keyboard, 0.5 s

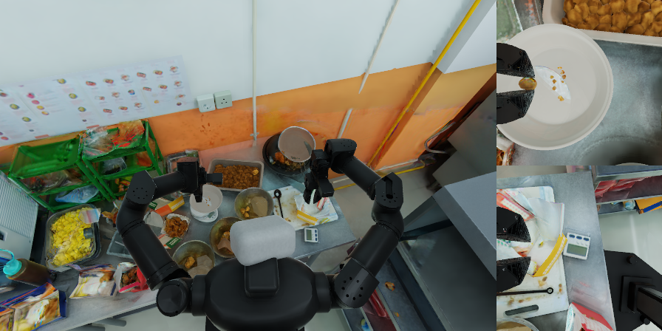R 277 1073 531, 2 97 -22, -99 0 -12, 19. L -253 1195 612, -1 100 -1, 2 -1 -100, 15. Camera 1268, -1 83 56, 100 1 0

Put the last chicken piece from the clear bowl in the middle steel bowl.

L> d71 r48 s70 i1 q30 l1 x5
